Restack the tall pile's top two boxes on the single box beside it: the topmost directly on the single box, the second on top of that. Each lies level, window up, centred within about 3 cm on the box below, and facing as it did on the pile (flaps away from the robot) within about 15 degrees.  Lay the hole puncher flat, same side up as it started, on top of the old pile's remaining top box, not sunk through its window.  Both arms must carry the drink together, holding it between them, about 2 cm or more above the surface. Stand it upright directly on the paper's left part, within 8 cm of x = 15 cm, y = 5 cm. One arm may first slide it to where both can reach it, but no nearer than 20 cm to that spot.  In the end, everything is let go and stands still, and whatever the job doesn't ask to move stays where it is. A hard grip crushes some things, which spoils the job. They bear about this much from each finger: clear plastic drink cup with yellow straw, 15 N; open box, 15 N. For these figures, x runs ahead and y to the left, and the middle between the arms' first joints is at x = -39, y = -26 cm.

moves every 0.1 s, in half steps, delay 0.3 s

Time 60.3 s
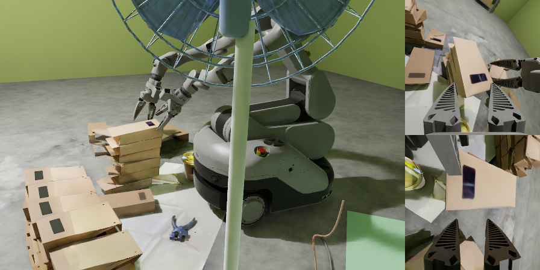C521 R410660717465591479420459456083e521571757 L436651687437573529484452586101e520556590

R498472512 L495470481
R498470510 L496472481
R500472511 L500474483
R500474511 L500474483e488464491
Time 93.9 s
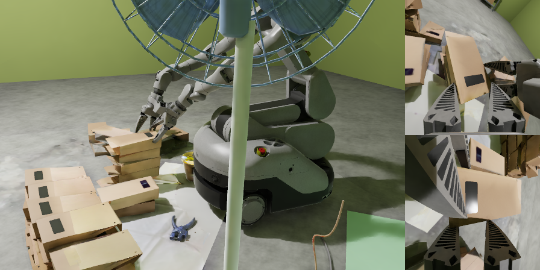C521 R413679709464591480420459456083e521577752 L429671692437573527482453586101e524560612

R501500496 L501496509
R501500496 L502496507
R501500496 L500496506
R502500494 L500498506
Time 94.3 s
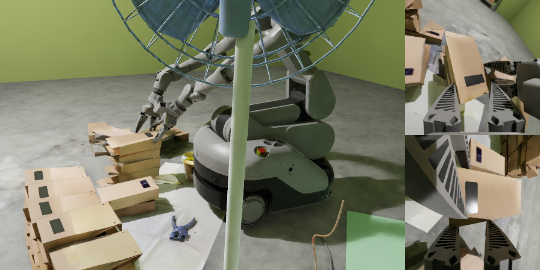C521 R413679709464591480420459456083e521577752 L429671692437573527482453586101e524560612

R502500494 L499498504e504508500
R502500494 L500496504
R503500493 L501500503
R503500493
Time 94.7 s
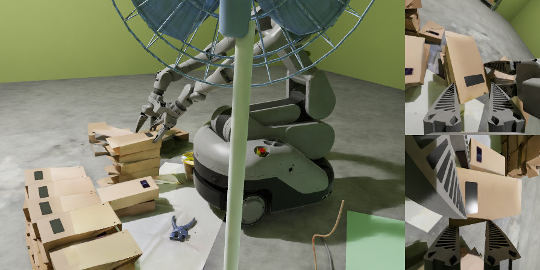C521 R413679709464591481420459456083e521577752 L429671693437573527482453586101e524560612

R503500493
R502500494 L500498504
R502500494 L500498504
R502500494 L500498504
R502500494 L500498504
R502500494 L500498504
R502500494 L500498504
R502492494 L500490504
R502484494 L500482504
R500478494 L497476503
R500478494 L497474503
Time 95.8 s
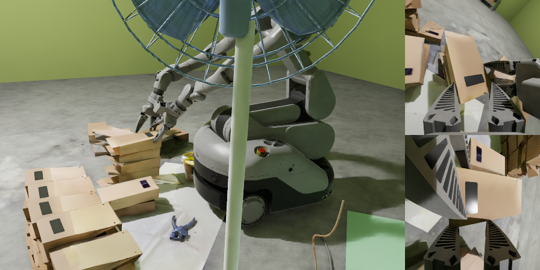C521 R413679709464591481420459456083e521577753 L429671693437573527482453586101e524561611

R500478494 L497474503
R500478494 L497476503e499504485
R500486494 L497484503e502506490
R506498496 L503498503
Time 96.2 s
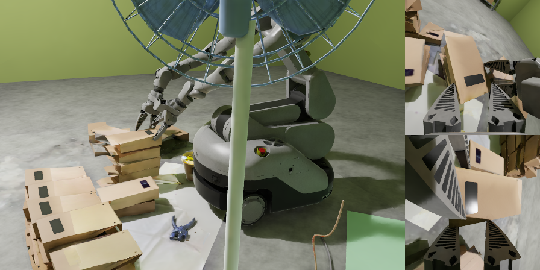C521 R413675709464591481420459455083e521576754 L429667693437573527482453586101e523560609

R507500494 L503500503
R505500493 L501498503
R502500494
R502500494 L500498504
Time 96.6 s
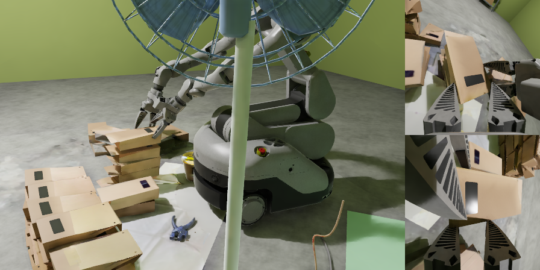C521 R413673709464591481420459455083e521575755 L429665693437573527482453586101e523560607

R502500494 L500498504
R502500494
R503500493
R503500493
R502500494
R502500494
R503500493
R503498482 L501498492
R503498469 L502498479
R500498461 L499496470
R499496459 L497494469
R498496461 L497494469
R499496470 L495496479
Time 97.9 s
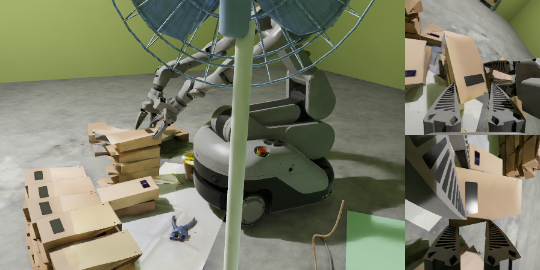C521 R413673706465592481420460456083e521576754 L430665691438573528482453586101e523561604

R499496470 L495496479
R500496468 L497496475
R499496463 L496496471
R498496461 L496494471
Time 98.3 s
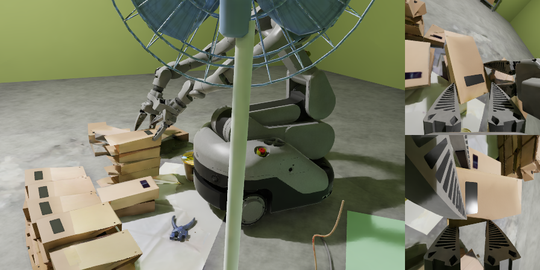C521 R414673701465591481420460456083e521577752 L430665685438573527482453586101e522561598

R498496461 L496494471
R500496461 L497494469
R500496461 L497496469
R500498461 L496496471
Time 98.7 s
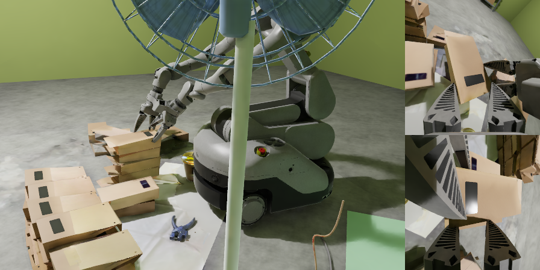C521 R414673696465592481420460456083e520579749 L430665680438573527482453586101e522561593

R499498463 L496498471
R499500463498502499500 L496498471499502502500
R500500461 L496498471
R500498461 L497498469
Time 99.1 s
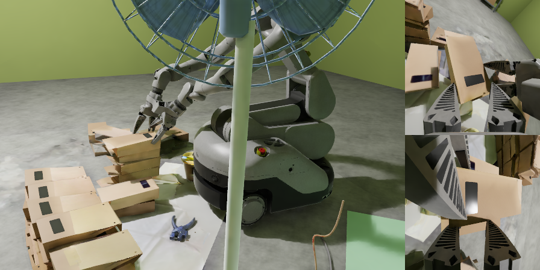C521 R414673690464591481420459456083e519581747 L430665674438573527482453586101e523561587

R500498461 L498498471
R500498472 L499498480
R500500472 L499500480
R500502468 L499502476499504502500
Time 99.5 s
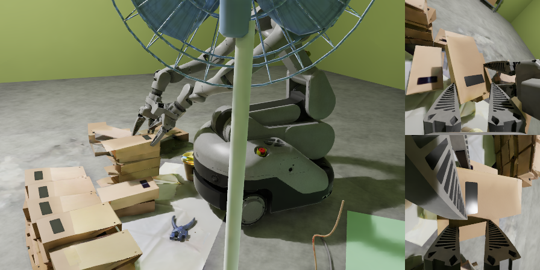C521 R414674684465592481419460457083e518583743 L430666668438573527482453586101e523560582

R499502463 L498502471
R499502463 L498500471e510504474
R501504464 L499500474e512504475
R503504471 L500502478
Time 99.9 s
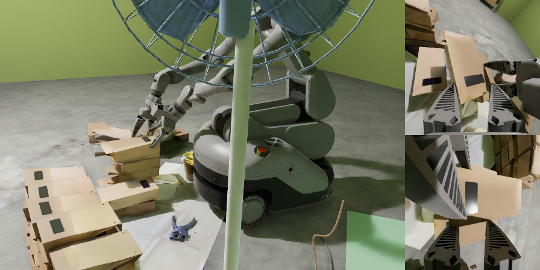C521 R414674679465591481420460457083e517585740 L431667663438573527483453587101e524560578

R503504471 L500502478
R501506468 L499504476
R500506466 L497504473
R501506464 L497504473
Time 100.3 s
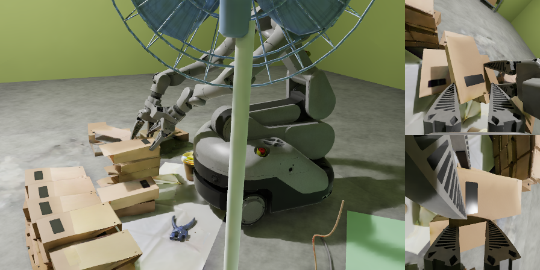C521 R415675673464591480420459457083e516587736 L431668657438573527483453587101e526560574

R500506466500502500500 L499504474
R500508466 L499506474
R500510466e487500484 L499508474501504503500
R500510466e487498484 L499508474
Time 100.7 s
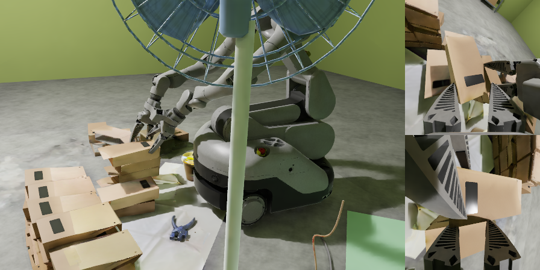C521 R415677668464591481419459457083e515588732 L431669652438573528483453587101e527560571

R498504467 L496506473
R498504471 L495504479
R500508472 L497508480
R499512470 L497510480
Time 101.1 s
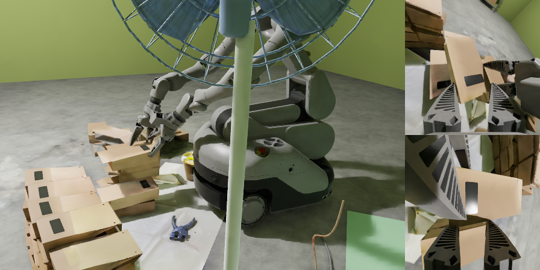C521 R415679663464592482419460457083e514589729 L431671646438573529485453587101e529560567

R500514468 L499514476
R501514468 L499514476
R501516468 L498516478
R501520470498502499500 L500520478
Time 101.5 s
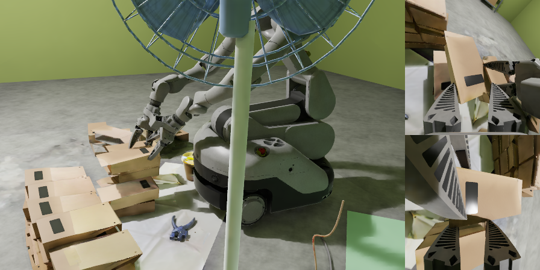C521 R415682658464591481419460457083e513590725 L431674642438573529485453587101e530560566

R503520471 L499520480
R502518473 L500518483
R500518477 L499520485
R500520477 L499522487
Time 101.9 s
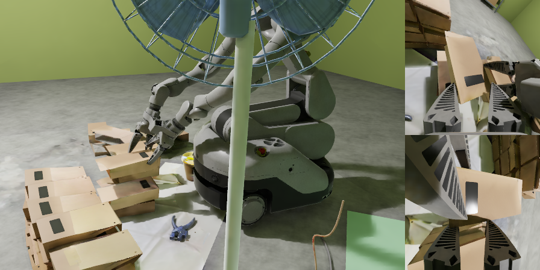C521 R415686654464592481418460458083e513591720 L431677637438573529485453587101e531561565

R500524477 L501524487
R499520480 L501522492
R500520483 L500522494
R499522485 L500526494
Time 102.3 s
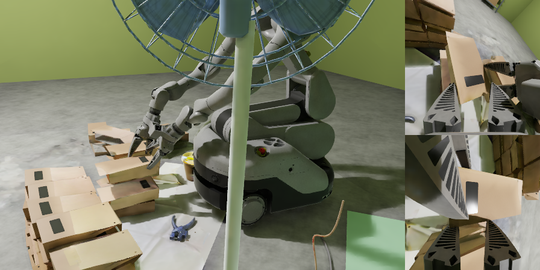C521 R416690650464592481418460459083e513592716 L431682634438573529485453587101e531562565

R500526483 L500528494
R499524485 L501526496
R501524487 L500526500
R500524489 L501528503
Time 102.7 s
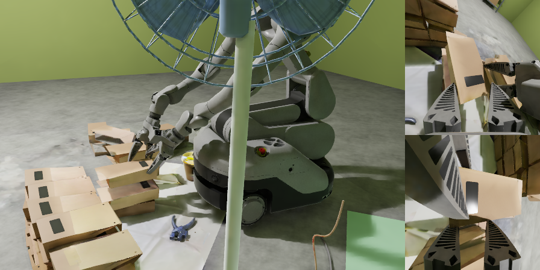C521 R416695648464592481418460459083e513593712 L431687631438573529485452587101e532564568

R500526489 L501528503
R500528489 L502530501
R500516489 L501518503
R501508492 L500512504
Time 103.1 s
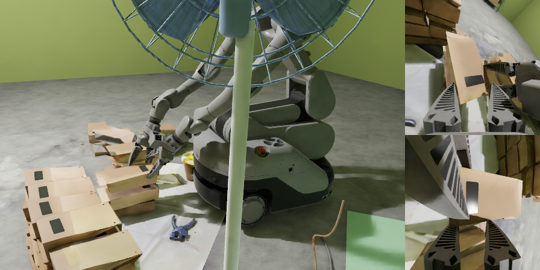C521 R416701647464591481418460459083e513593708 L431692630437573529485452587101e532567571

R500508494 L500510504
R501510492 L501512503
R501510492 L501512503
R500506496 L503508497
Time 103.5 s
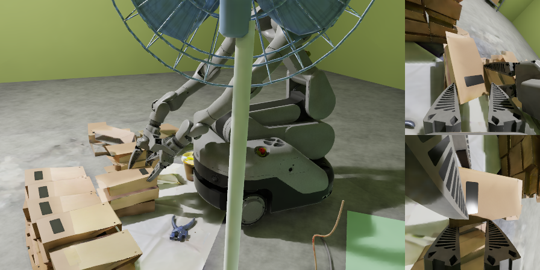C521 R415704647464591481418460459083e513593706 L431696630437573529485452587101e532569574

R498502499 L508504490
R497502501 L512504485
R496502505 L512502481
R496500505 L505500481
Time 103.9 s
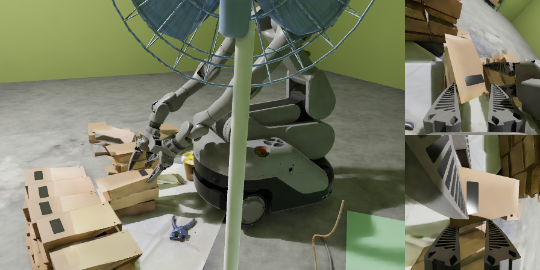C521 R415706647464591481418460459083e513593704 L431697630437572529485452587101e532570576

R498500506 L501500481
R498498506 L499498485
R498496506 L501496487
R498486506 L501486485
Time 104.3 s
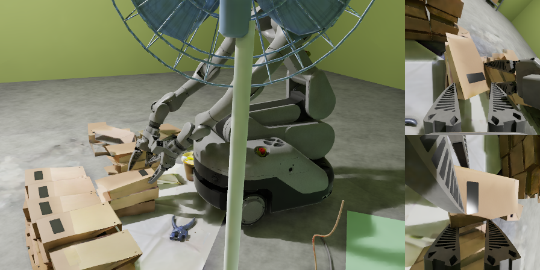C521 R415706647464591481419460458083e513593705 L433697629438572530485452586101e533569573

R499478508 L500478483
R495472513 L499472480
R494474515 L499474480
R492476514 L500474478
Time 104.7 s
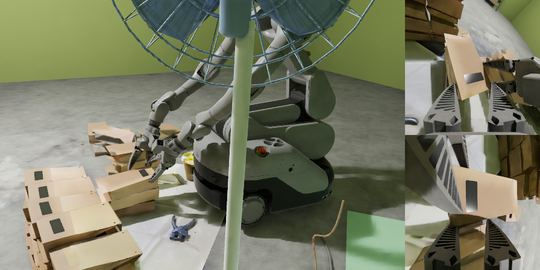C521 R415703646465591480419459458083e513593706 L434695629438572530486451586101e533568570

R495474513 L500474478
R493472512 L500472477
R492474514 L500472477
R492476514 L502474473
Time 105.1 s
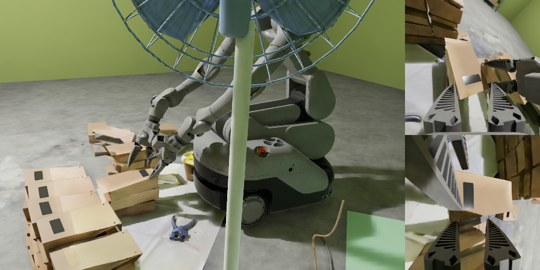C521 R415698646465591479419460458083e513593710 L435690627438572530486452586101e534565565

R492478514 L503476469
R492478514 L504478467
R492480514 L506480468
R493482512 L507482466
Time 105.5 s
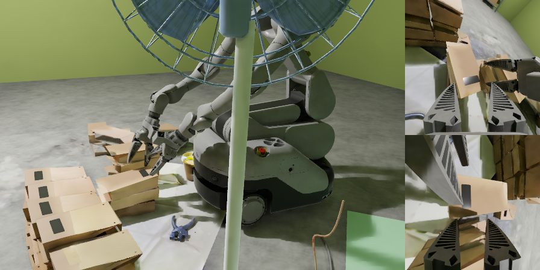C521 R415693646465591479419460458083e512592712 L436685625438572530486452586101e535562560

R493482512 L509484465
R493482512 L510486463
R493482512 L511486466
R493482512 L511486466
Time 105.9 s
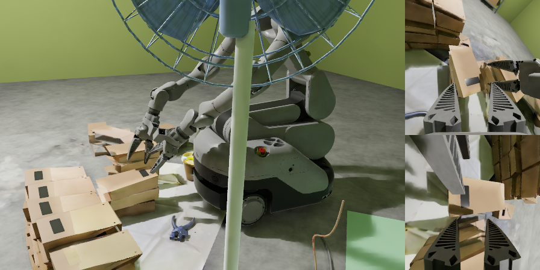C521 R415689646465591479419460458083e512592714 L437680621438572530486451586101e537559554

R493484512 L512488468
R492492514 L507494477
R493498512 L504500484
R493500512 L502504490
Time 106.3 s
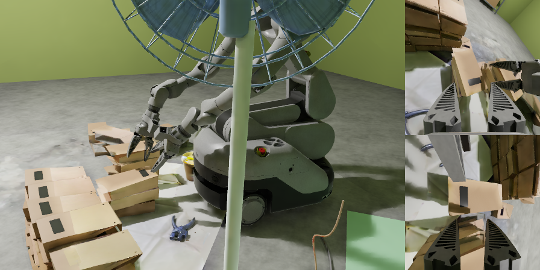C521 R416685646465591480419460458083e512591715 L439677617437572530486451586101e540557550

R493500512 L502506490
R494500510 L502504490
R494500510 L502504490
R495500509 L500502494
R495500507 L501502496
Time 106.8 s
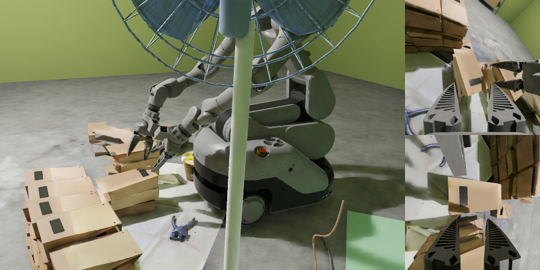C521 R415685647465591480419459458083e512591716 L440676615437572530486452586101e540556548

R499500504
hold
hold
hold
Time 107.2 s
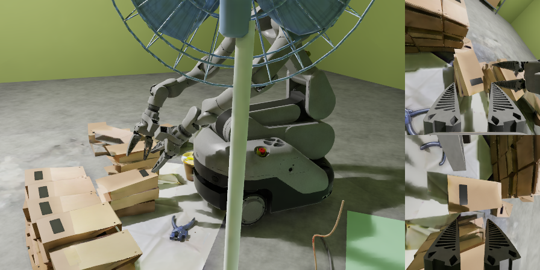C521 R415685648465591480419460458083e512591716 L440676615438572529486452587101e540556548

hold
L505512493496504499500e499500502
L517542477487512499500e500508506
L539584453475524497500e502520511
L570624428465532491500e507532515
L601654399459534484500e510540519
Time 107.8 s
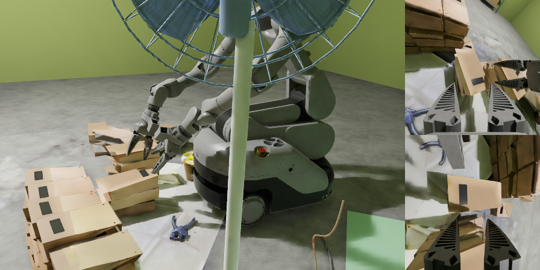C521 R415685648464591481419459458083e512591716 L440678613438573529487455588101e541556549

L626662379455536477500e511542521
L642656364455536472500e511540521
L638628364459530472500e512536520
L620596381467522474500e511528515
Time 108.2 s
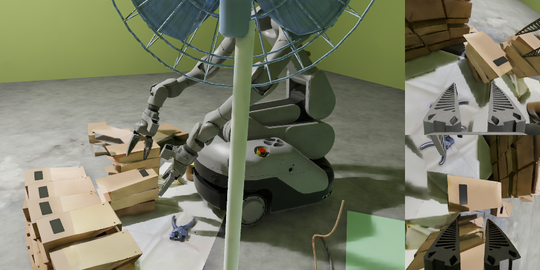C521 R415685648464591481419459458083e512591716 L455703595449584520507480598101e542561551

L579558428480514484500e506518511
L535524477494504493500e502508505
L510506502
L502502507
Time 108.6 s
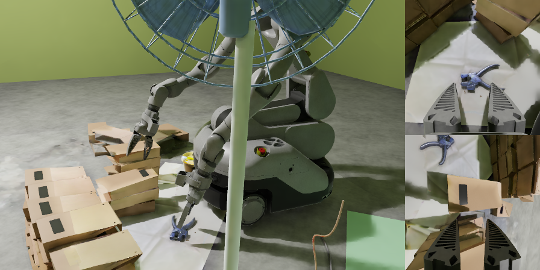C521 R415685648464591481419459458083e512591716 L479726568467594504525504597101e544567554

L502502507
L502502505
L502502505
L500502504
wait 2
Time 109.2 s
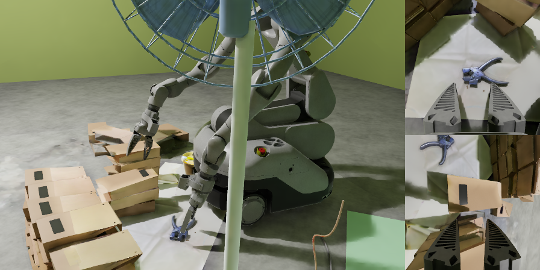C521 R415685648464591481419459458083e512591716 L482727567469595503526506596101e544568555

hold
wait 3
L503508497501500503476
L507514494502500505476
L507520492502502507470
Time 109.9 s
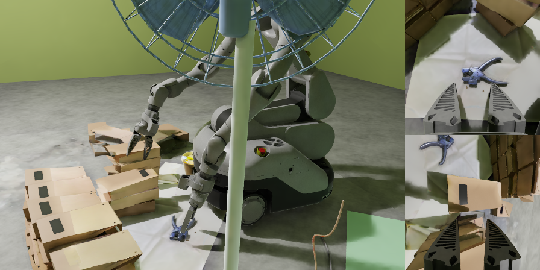C521 R415685648464591481419459458083e512591716 L482728567469595503526505596101e544569555

L506524490500502506482
L507524494499500504485
L504524500499500502495
L501522503
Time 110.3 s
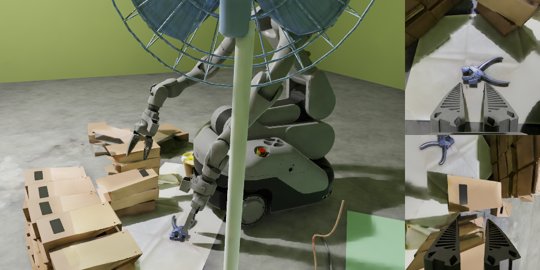C521 R415685648464591481419459458083e512591716 L482730566466594505526505597059e546571556

L497522501
L497516503
L497512503
L494508504
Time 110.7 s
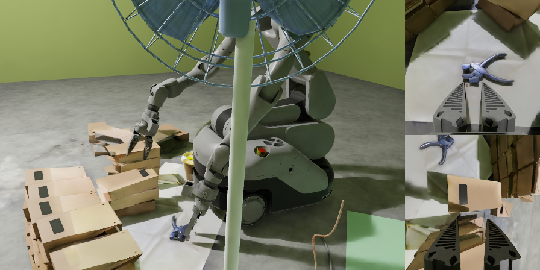C521 R415685648464591481419459458083e512591716 L484735565465594504525505597049e546575560

L495508502
L492506503
L492504503
L490502505
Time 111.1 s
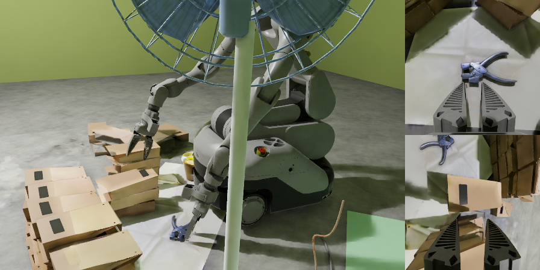C521 R415685648464591481419459458083e512591716 L483738565465594504525505597049e545577565

L490502503
L493502502499502502475
L495500502499502502475
L497500501499502502489
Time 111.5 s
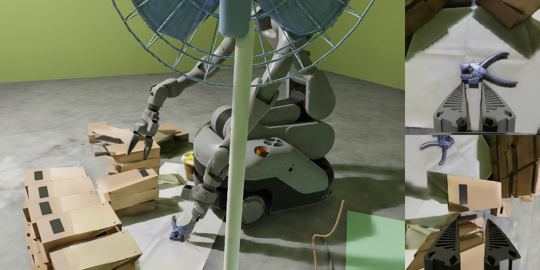C521 R415685648464591481419459458083e512591716 L482739566465594504525505597049e544579568

L496498500499502502494
L496498500500502500494
L498498499500500500494
L496486499500500500486
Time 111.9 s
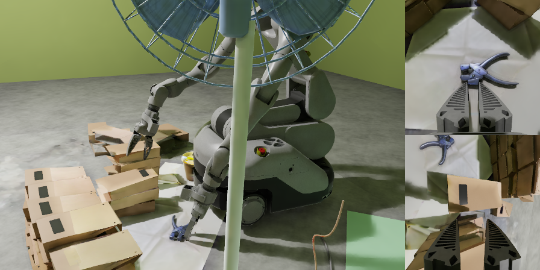C521 R415685648464591481419459458083e512591716 L482739566465593504525505597030e544579569

L499476497
L499474491
L502474490
L501472492
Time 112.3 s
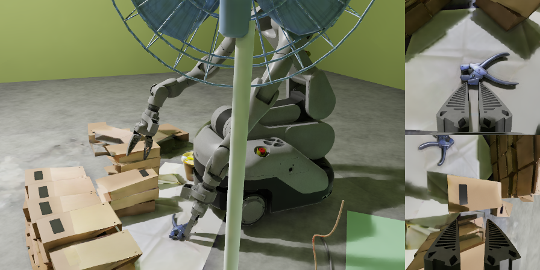C521 R415685648464591481419459458083e512591716 L482737567464593505526505596030e544578566

L501476492
L499474491
L500472494
L500474494
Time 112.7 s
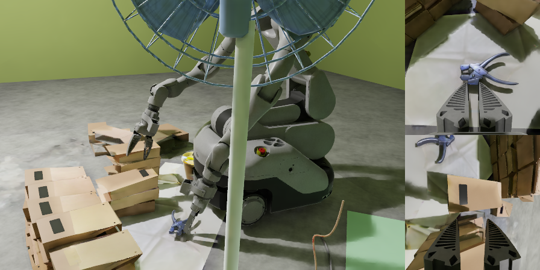C521 R415685648464591481419459458083e512591716 L482732567464593505526505596030e546573559

L502488494
L502498494
L503500497
L503500497
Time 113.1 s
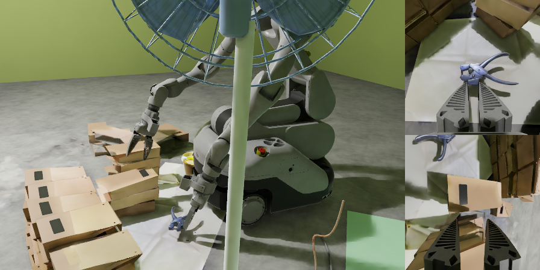C521 R415685648464591481419459458083e512591716 L481728567464593505526505596030e546569554

L501500496
L501500496
hold
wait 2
R501500496499502497500e495498496
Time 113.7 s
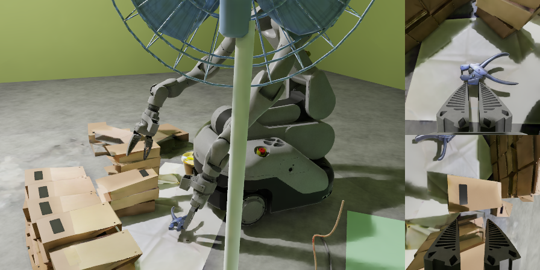C521 R415685648464591481419459458083e512591716 L481727566464593505526505596030e546569553

R508498479492506486500e485494484
R517492455484512475500e470486467
R520472426479516466500e456476453
R526452405474518462500e449468444
R528432387470518461500e448462441
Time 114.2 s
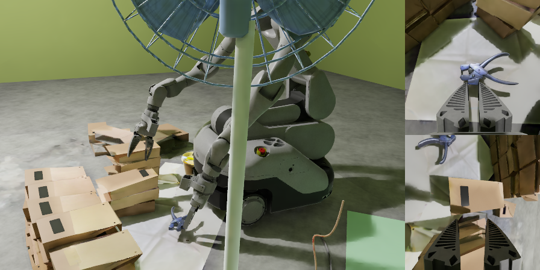C521 R417686646470593479414464463083e510590714 L481727566465593505526505596030e546569553

R531420381468514460500e449458442
R526410388471510463500e454458446
R520416409477506472500e465464457
R511440438485504484500e478476472
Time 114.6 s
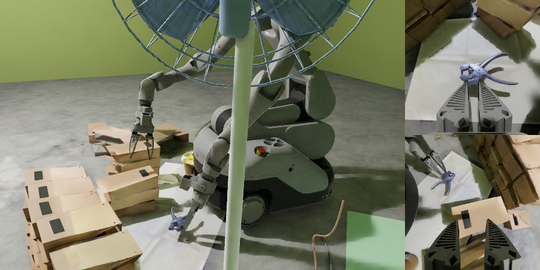C521 R425677628494593463403485479083e501585705 L481727566465593505526505596030e546569553

R503472471493502495500e492490488
R498490489
R500496496
hold
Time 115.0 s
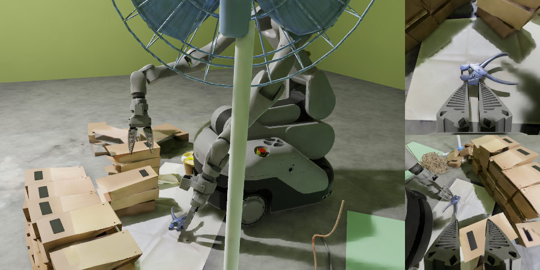C521 R429665613508587451401500485083e495579697 L481727566465593505526505596030e546569553

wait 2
L475480503499498502490e493488497
L415424515500494504490e468452488
L354348534502494505490e443406480
L328288552e431370478
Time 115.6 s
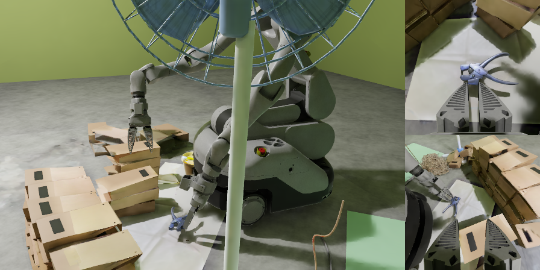C521 R429664613507587451401500485083e495579697 L481727566465593504525505597030e545567553

L349266564499506504490e438356483
L392284564495512502490e455368489
L437350542495510502490e474408494
L471430519497506503490e490458498
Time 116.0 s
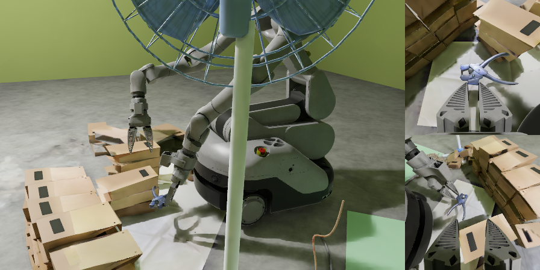C521 R429664613507587451401500485083e495579697 L458698574464593504522504598030e537551550

L490482505
hold
hold
hold
